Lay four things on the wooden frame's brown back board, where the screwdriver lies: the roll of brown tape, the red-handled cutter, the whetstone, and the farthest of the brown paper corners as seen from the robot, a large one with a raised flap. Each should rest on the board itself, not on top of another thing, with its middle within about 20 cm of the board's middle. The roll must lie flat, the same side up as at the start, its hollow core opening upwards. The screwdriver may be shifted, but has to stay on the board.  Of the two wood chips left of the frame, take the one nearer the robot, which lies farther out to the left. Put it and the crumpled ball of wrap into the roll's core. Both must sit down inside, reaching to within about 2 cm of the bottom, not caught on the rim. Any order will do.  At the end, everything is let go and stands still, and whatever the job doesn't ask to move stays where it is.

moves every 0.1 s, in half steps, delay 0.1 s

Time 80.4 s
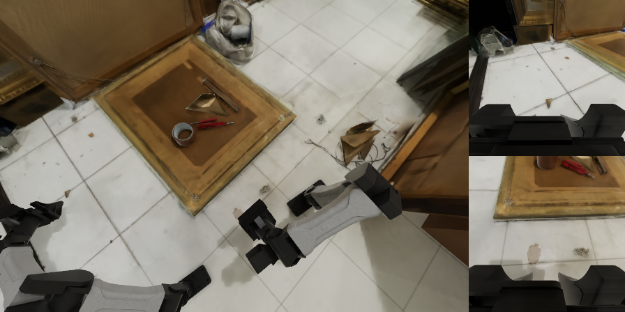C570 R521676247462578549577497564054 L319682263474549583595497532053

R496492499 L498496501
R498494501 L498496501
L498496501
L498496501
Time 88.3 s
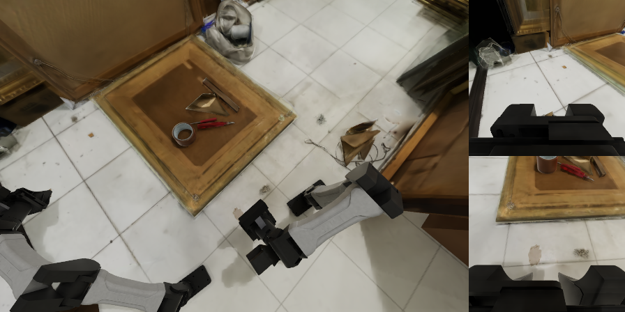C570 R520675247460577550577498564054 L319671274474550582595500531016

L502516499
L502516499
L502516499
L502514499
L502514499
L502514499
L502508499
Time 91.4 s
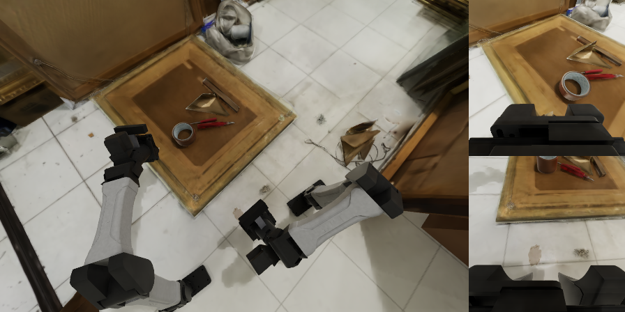C570 R520675247460577550577498564054 L427663318496567574600498507016

L581502535492492503500
L563514522490492502500
L553516513490494502500
L536510506492494503500
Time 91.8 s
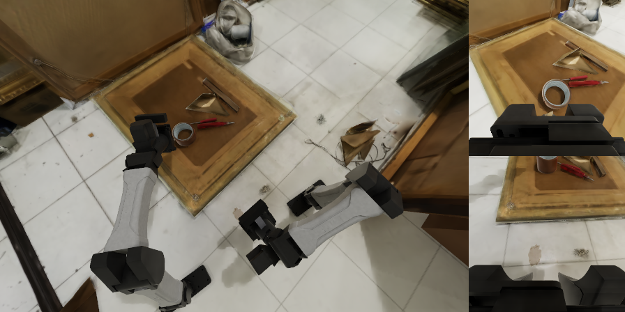C570 R520675247460577550577498564054 L439663324496568573600498507016

L523500505497494503500
L511498502497496503500
L504498501
hold
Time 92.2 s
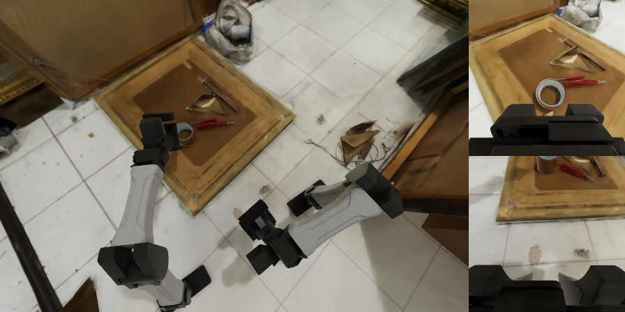C570 R520675247460577550577498564054 L442663325495569572600498508016

hold
hold
hold
hold
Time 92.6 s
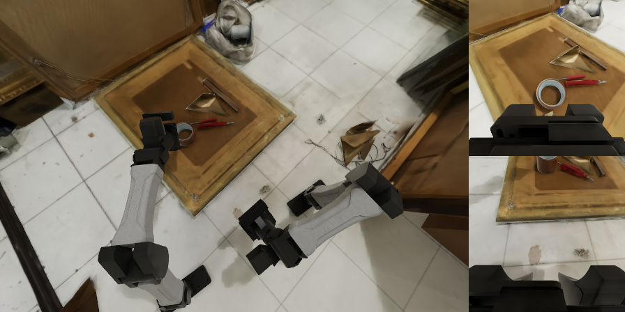C570 R520675247460577550577498564054 L442663325494570571600499509016

hold
hold
hold
hold
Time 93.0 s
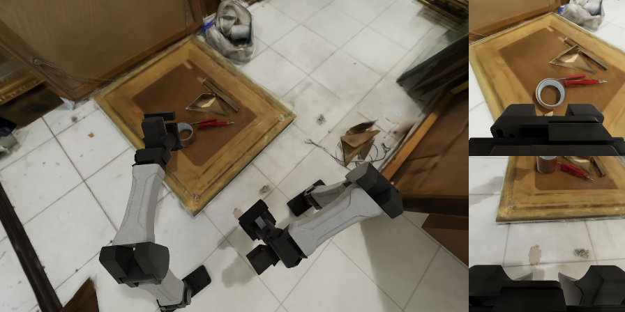C570 R520675247460577550577498564054 L443663325494570571600500509016

hold
L500500511
L502500523
L505506543
L508514552
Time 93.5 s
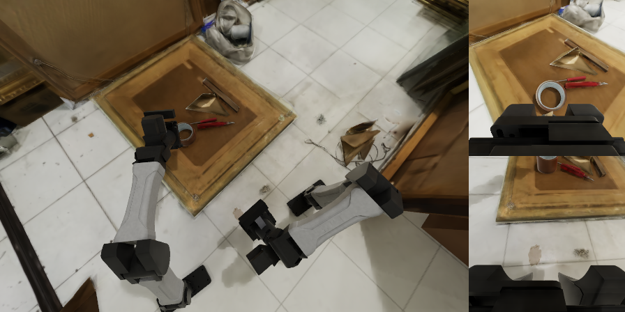C570 R520675247460577550577498564054 L442663328493569572600500509016

L510530558
L509542554
L506552547496502499500
L503556539
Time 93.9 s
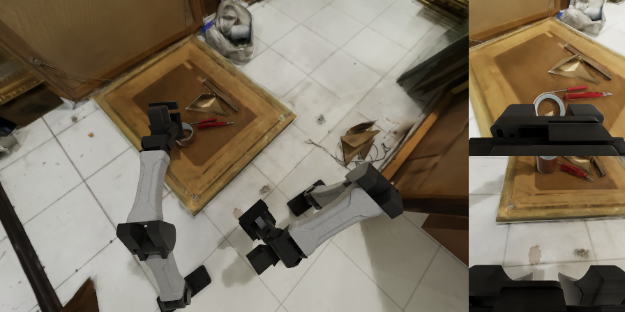C570 R520675247460577550577498564054 L444668341494568573600500509016

L502556529
L501552525
L502544518
L502536516
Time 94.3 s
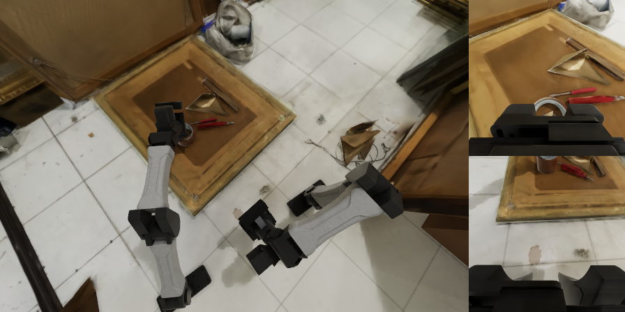C570 R520675247460577550577498564054 L443677344494571571600500509016

L501524515
L502514516
L502504516506502500500
L501500515506502500500
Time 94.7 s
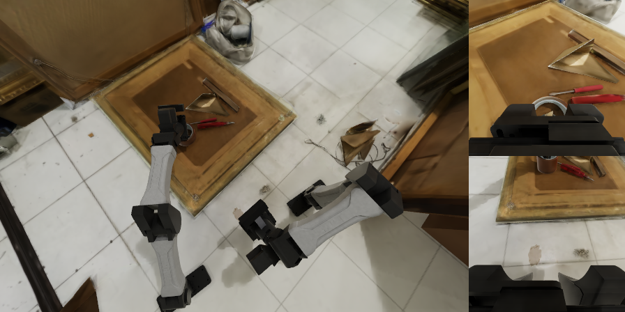C570 R520675247460577550577498564054 L443681345494572569600500509016

L502500512506502500500
L502498512506502500500
L502498512506502500514
L502500510504502501512
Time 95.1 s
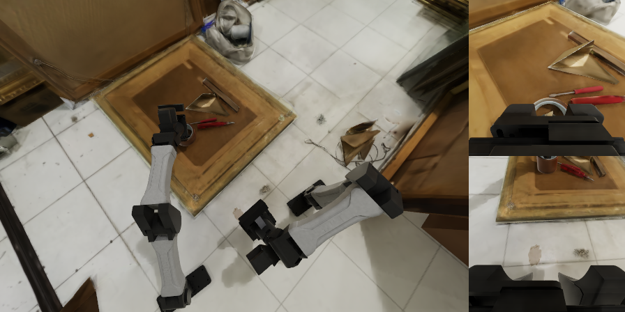C570 R520675247460577550577498564054 L443681345494571570600500509017

L502502506502502499508
L501504504
L501504502
hold
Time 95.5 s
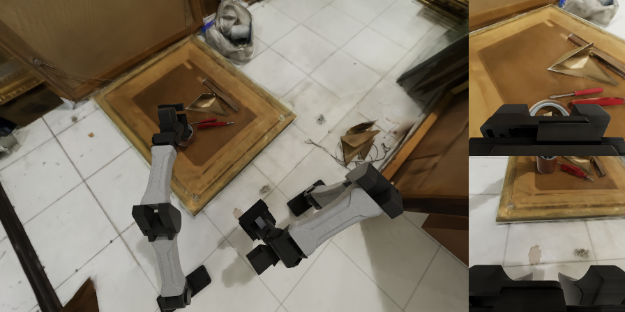C570 R520675247460577550577498564054 L443681346494570571600500509027

hold
L500492500
L500492500
L501496497
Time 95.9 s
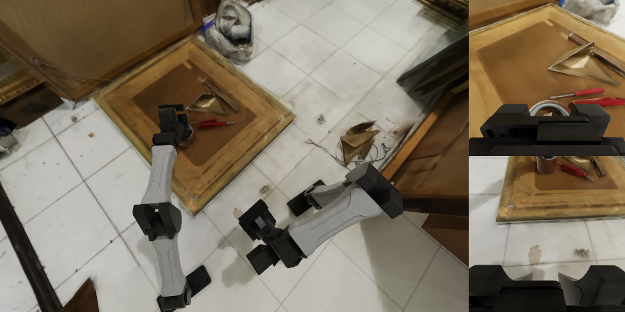C570 R520675247460577550577498564054 L443682346494570571600500509027

L501496497
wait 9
L501484496
L501468496
L500448494
L499428498
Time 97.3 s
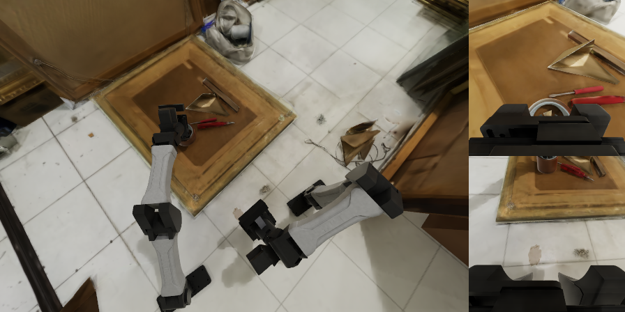C570 R520675247460577550577498564054 L444680345494571570600500508027

L500424494
L501432485
L500444466
L499448451494500500500
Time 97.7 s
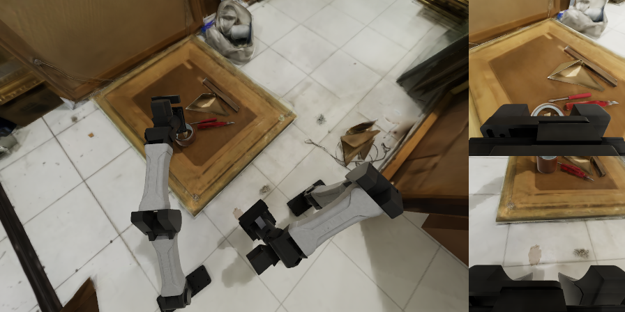C570 R520675247460577550577498564054 L443668346494568573600500508027

L488444430494496500508
L474426422498492501508
L446418409504486501517
L422422403509480501512
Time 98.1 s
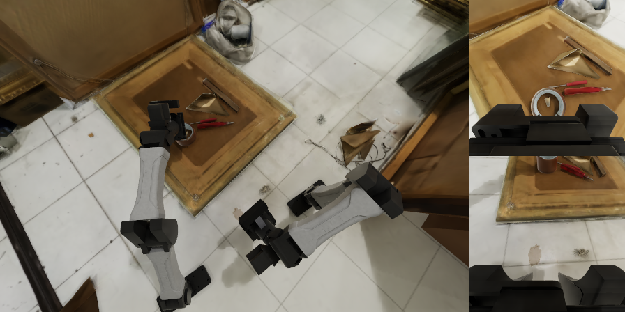C570 R520675247460577550577498564054 L444664334494574567600500508038

L403438397509476501518
L398446407509474501509
L415454424510478503515
L434462435507482502507
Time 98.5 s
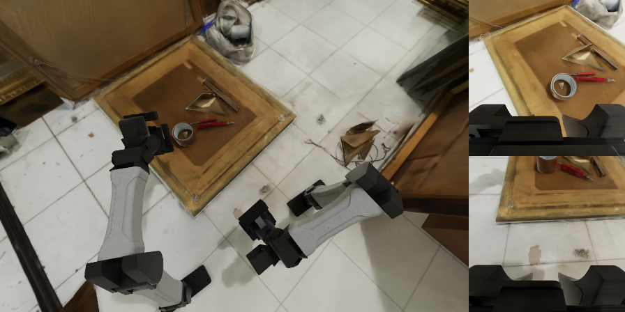C570 R520675247460577550577498564054 L431656315487575565598500519061

L449470446507486502510
L456472454507488502500
L468478469507492502505
L474480482507494502500
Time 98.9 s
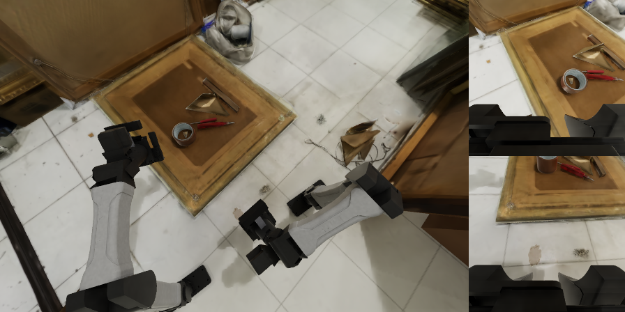C570 R520675247460577550577498564054 L423653305483575563597500526072

L480482492507496502500
L489486498507498502500
L492486501507498502500
L492486501507498502500
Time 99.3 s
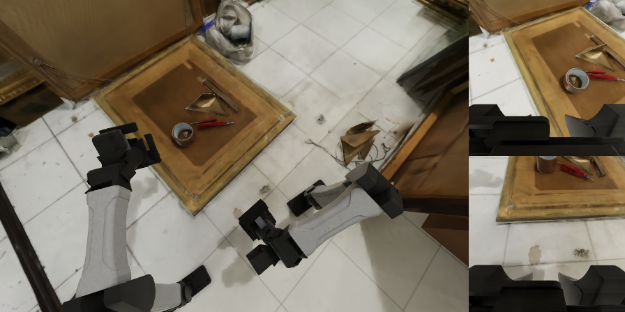C570 R520675247460577550577498564054 L422653304482575563596500528073

L492484501507498502500
L492484501507498502500
L492484501507498502500
L492488503505498502500
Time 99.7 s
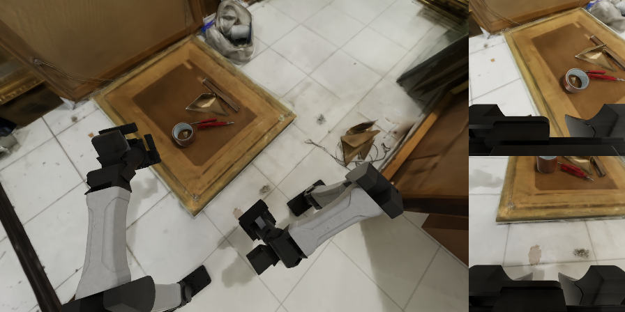C570 R520675247460577550577498564054 L421652303482575564596500528073

L494494502
hold
L500504500
L500504500
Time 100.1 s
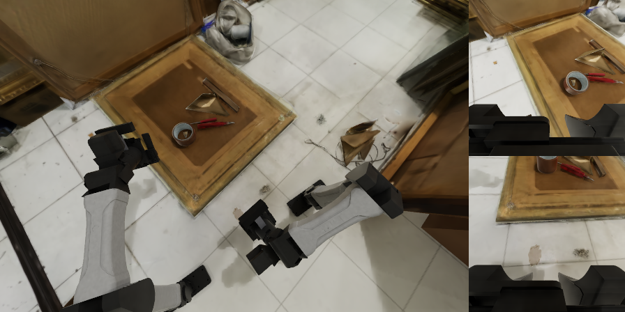C570 R520675247460577550577498564054 L421650304481573566596500528073

L500504500
L500504500
L500504500
L500504500
L500504500
L500504500
L500504500
L502504499
L502504499
hold
L500504500
hold
L500504500
R489504500
R480506499500502500500
R461516499500506500500
R444524499500508500500
R436530500500508500500
R437534502499508503500
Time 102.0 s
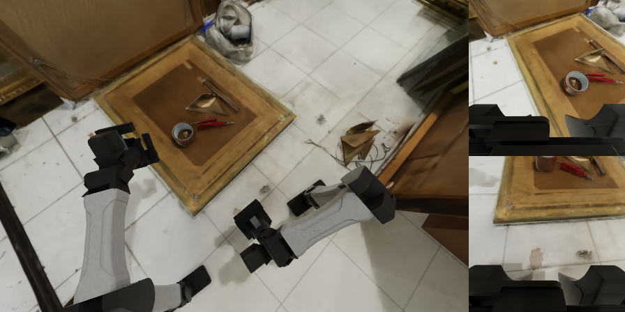C570 R515679248464577552579496561054 L421650304481573566596500528073

R446538504497508503500
R453540506497508503500
R463540503497506503500
R471540502
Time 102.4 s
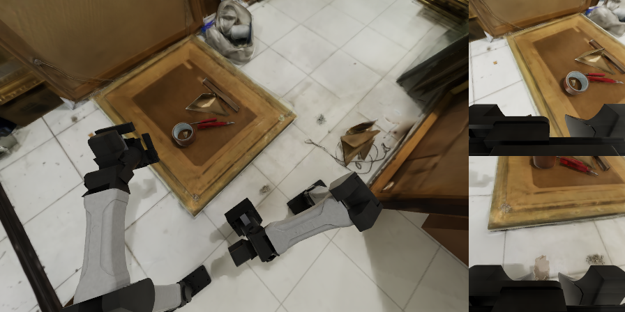C570 R510684250466577554582497557054 L421650304481573566596500528073

R480536499
R488536502
R494532502
R496528501
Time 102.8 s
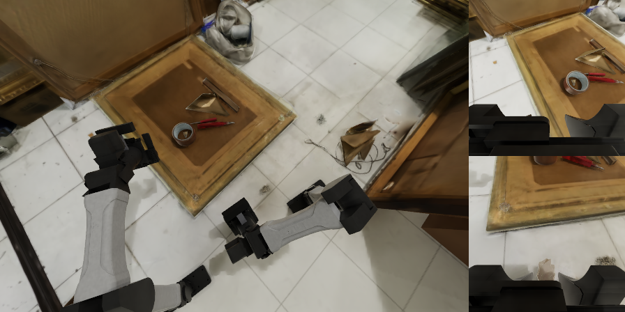C570 R507689250465577553583499556054 L421651304481573565596500528073

R498520501
R500516500
R503514501
R503514503
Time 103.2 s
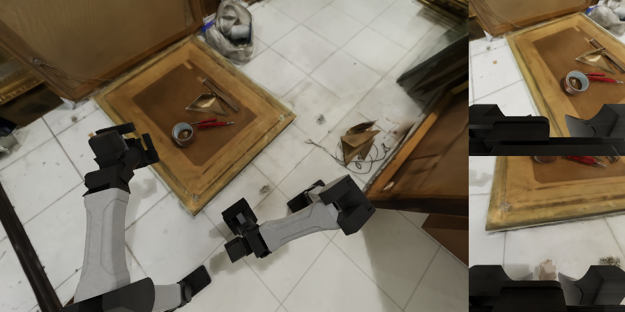C570 R506689249464577553583500556054 L421651304481573565596500528073

R503514503502502495460
R503514503502502495460
R503512503501502497460
R503508503501502497472
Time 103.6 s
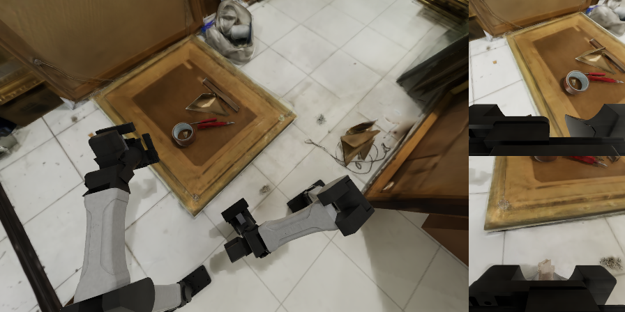C570 R506690249465577553583499556029 L421651304481573565596500528073

R503508503501502497473
R503508503501502497473
R503506503
R503506503
R503494503
R503480503
R503456503
R503430501
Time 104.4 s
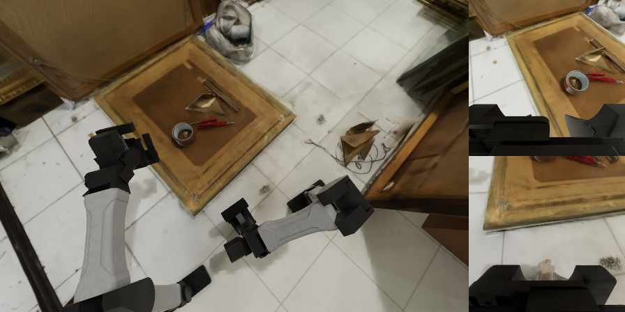C570 R507690250467577554583497556028 L421651304481573565596500528073

R497410497
R497398497
R499402498498500505490
R503412501
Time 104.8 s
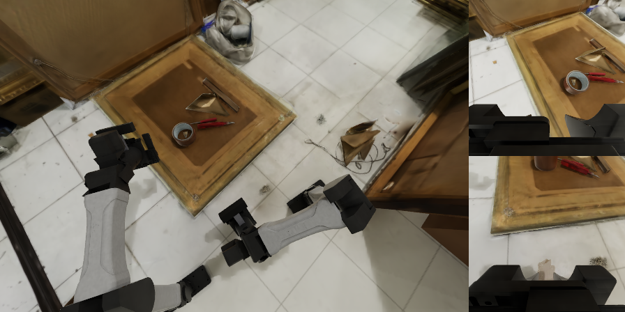C570 R506679249467577554583496556028 L421651304481573565596500528073

R505432502
R507446502
R505458502
R502464499496500508490
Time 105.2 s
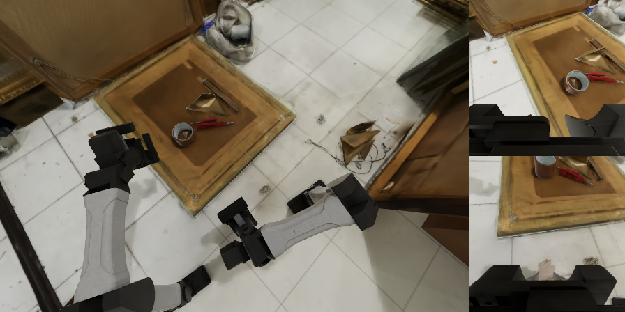C570 R507674250469577555583493556028 L421651304481573565596500528073

R497466497495500510490
R494466496495500510490
R495468498495500510490
R494468496495500510490
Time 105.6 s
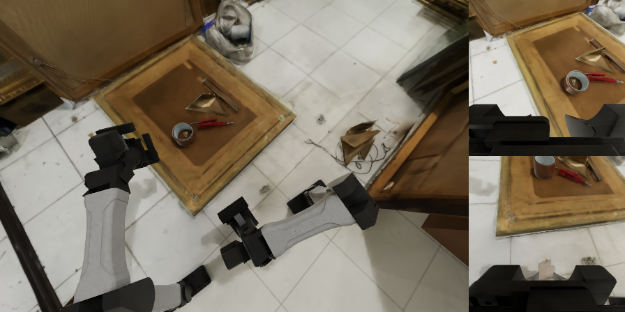C570 R507674250469577555583493556028 L421651304481573565596500528073

R494472496495500510490
R494480496496500506490
R497492497
hold
